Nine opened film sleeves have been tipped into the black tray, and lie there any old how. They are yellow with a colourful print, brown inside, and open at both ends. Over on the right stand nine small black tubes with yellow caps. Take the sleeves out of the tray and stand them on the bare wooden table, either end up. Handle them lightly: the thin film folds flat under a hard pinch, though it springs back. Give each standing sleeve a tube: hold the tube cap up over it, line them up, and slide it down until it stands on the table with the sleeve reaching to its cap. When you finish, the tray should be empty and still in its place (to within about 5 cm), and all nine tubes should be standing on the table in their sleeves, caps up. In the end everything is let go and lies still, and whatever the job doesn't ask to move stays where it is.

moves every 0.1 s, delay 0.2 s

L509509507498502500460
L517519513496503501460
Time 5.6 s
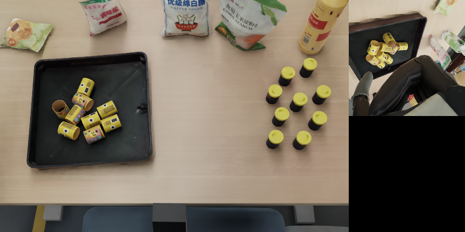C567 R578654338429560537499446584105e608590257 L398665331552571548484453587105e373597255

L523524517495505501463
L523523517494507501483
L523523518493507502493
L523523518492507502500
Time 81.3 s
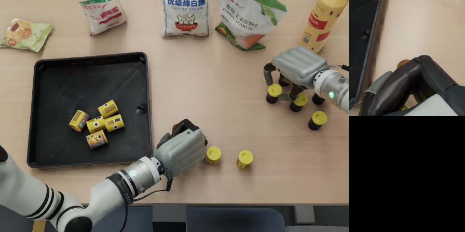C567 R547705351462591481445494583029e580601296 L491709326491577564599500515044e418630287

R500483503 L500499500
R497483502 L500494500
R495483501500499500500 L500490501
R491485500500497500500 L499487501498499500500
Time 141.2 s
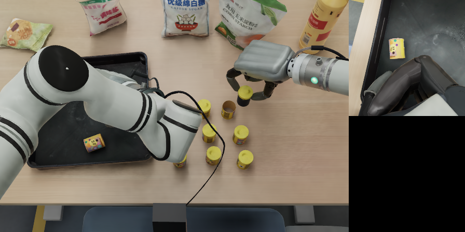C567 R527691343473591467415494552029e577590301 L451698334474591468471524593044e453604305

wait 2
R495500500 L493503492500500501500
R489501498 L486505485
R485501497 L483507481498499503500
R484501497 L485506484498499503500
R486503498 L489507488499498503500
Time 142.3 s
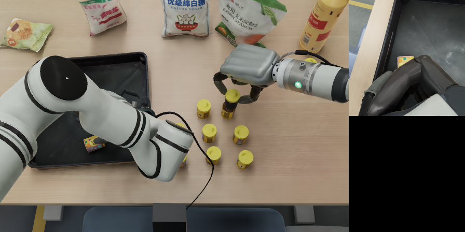C567 R520692342473591467415493552029e575591301 L444703326470589465468525591044e452608304

R501505500 L500509497
R500503500 L500505499e507500497
R500503500 L500505499e507499498
R500503499 L501505501
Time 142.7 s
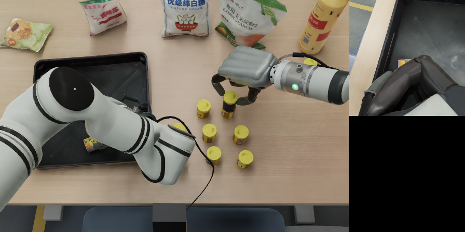C567 R520694342473591467415493552029e575593302 L443706324469587463467526591044e453611302

R501503499 L501505500
R501504499 L501505499
R501505500 L501506499
R500504499 L501505500500500500478
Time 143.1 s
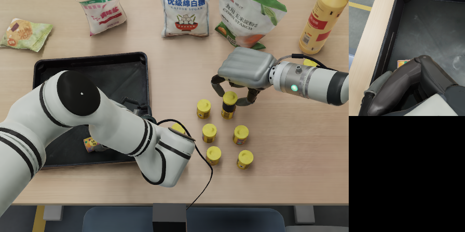C567 R520695342473591468415493552029e574594301 L444708324468588463467526591044e455612301

R501501499 L501503500500500500478
R501500500 L500501500500499500490
hold
hold
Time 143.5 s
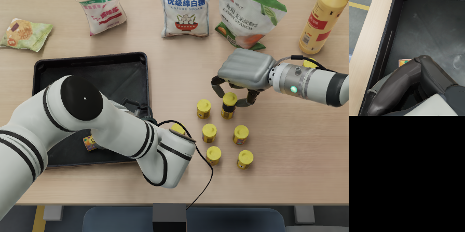C567 R519696342473591467415493552029e574595301 L443709324468588464467526591026e456613300

hold
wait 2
R500505500 L501492501
R500511500 L500483503
R499516498 L507479511504501497500
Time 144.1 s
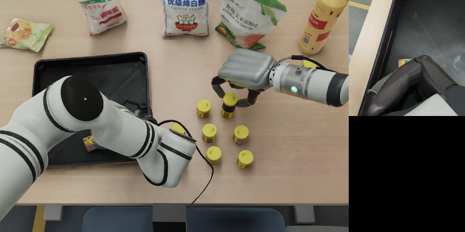C567 R520697342473591468415493552029e574596301 L444709323469587462467527590026e455611301

R499517498 L515480517506502494500
R499514498 L520484517507503490500
R500512498 L521486518508503488500
R500508499499499500526 L521488516508504488500
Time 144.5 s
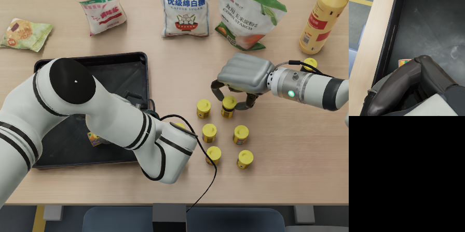C567 R520703342473591468415493552029e573601301 L450703327477592468471524592026e453606304

R500505499499499500526 L522490516507504487500
R499502499500500500515 L522491515506504486500
R498501499500500500506 L522491516507504486500
L521492516506504487500
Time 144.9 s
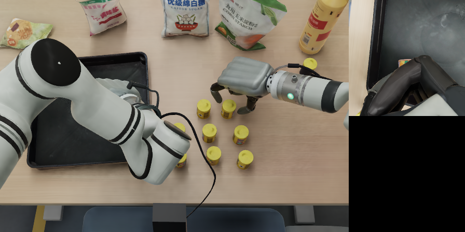C567 R520705342474591467415494552043e572603300 L459700333494597478480520596026e450601307

R500500500 L521492516506505487500
R504491502 L520492516506505486500
R508483504500501500500 L520492515505505486500
R519485511502506499500 L520492515504504487500
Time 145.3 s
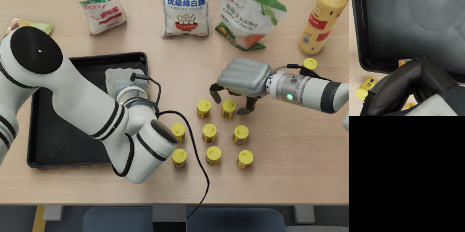C567 R520704342473590466415494552044e573602300 L470697338513598487490515598026e445599309

R527491515503510498500 L520492516505504487500
R532497516502512498500 L520493516504505486500
R532498517502513498500 L520494516504505486500
R532499517502513498500 L520495517503505486500
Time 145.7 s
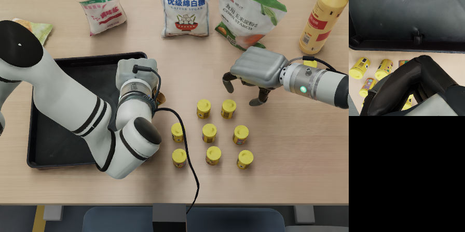C567 R530700347472592472421494561044e577598299 L480695343533594490500510599026e439598310

R532499516502513498500 L520497516503505486500
R532500516503513497500 L518499516503505486500
R532500516502513498500 L517502515502505487500
R531500516501513498500 L514505513502506487500
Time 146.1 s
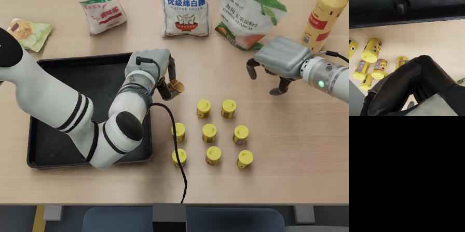C567 R541699353471594480431494572044e581598297 L489693349550586491508506600026e433600310

R533499517502513497500 L513507511502506487500
R529499515502513498500 L507511508501505489500
R527500513502513498500 L506511506500504491500
R522499511502513497500 L503511505500502496500
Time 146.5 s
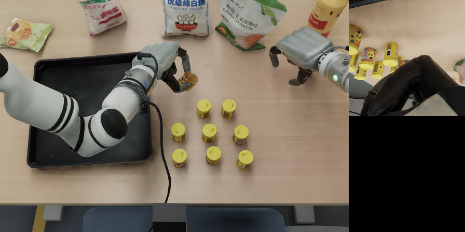C567 R553699360472595488444494583044e583598295 L496694353565575488517501599026e427605307

R517500508501513498500 L503510505
R513500506500514499500 L504508504
R512500506501514498500 L505506503
R508500505501514498500 L505504504
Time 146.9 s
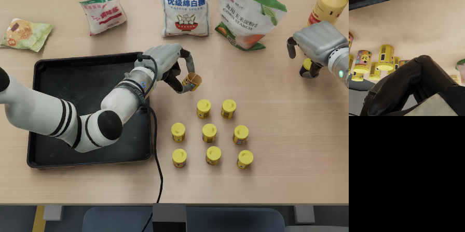C567 R562699365475597495459494591044e585598294 L497699355569571486519501598026e426610305

R505499505501513498500 L505504504
R504499504500512499500 L504504504
R504499504500511499500 L504504503
R503499504501508499500 L503502503
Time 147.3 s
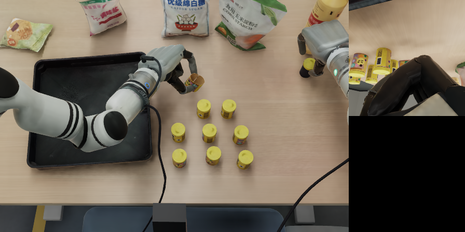C567 R567699367480598501478495597044e583599295 L499702356569571486519501598026e428613304

R502500503501505500500 L504502503
R504500503500504499500 L504502503
R504499504500503499500 L504502503
R501499503 L502500503
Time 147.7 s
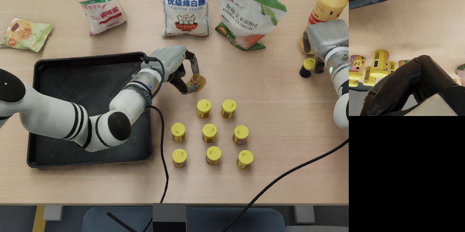C567 R568699368482598503486494599044e581599296 L500703356569571486519501598026e430614304

L501499502
L500498502
L500498502
L500498502
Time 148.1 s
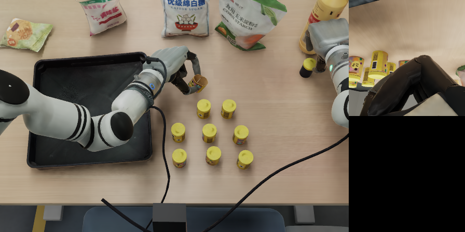C567 R569699368482598504488494599044e580599297 L501704357569571486519501598026e431615303

L500498502
L500499502
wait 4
R500508500 L500507500
R500515499 L499514500
R500517496 L499516498
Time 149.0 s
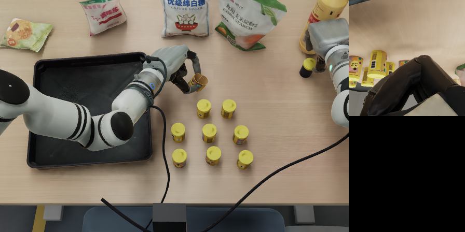C567 R569699369482598504488494599044e580600297 L501703357569571487519500598026e431615303

R501513496 L499514498
R501507498500500500474 L496510499
R501504497499500500474 L493508499
R501503498499500500487 L492506500
